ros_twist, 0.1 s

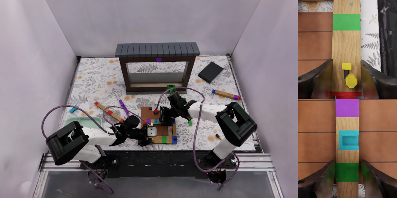R 221 -31 29, 0 70 -71, 100 -1 -1, 39. L 116 21 29, 0 -86 -50, -100 1 -1, 40. Camera -179 23 949, 51 2 -86, 0 -100 -2

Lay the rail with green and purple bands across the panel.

right_twist: {linear: {x: 0.000, y: -0.003, z: 0.011}, angular: {x: 0.00, y: 0.00, z: 0.00}}
right_gripper: {position: 0.045}
left_twist: {linear: {x: 0.006, y: -0.011, z: 0.015}, angular: {x: -0.07, y: -0.04, z: -0.01}}
left_gripper: {position: 0.000}
